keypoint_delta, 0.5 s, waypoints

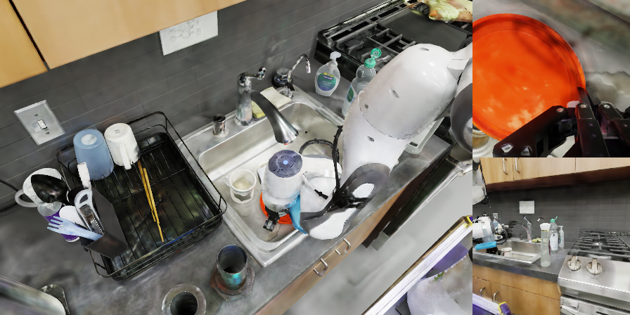R 120 852 446, 5 99 13, -46 14 -88, 5. Camera 875, 0 78 63, 100 0 0

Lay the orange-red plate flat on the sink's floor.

R502500499499500495503498503
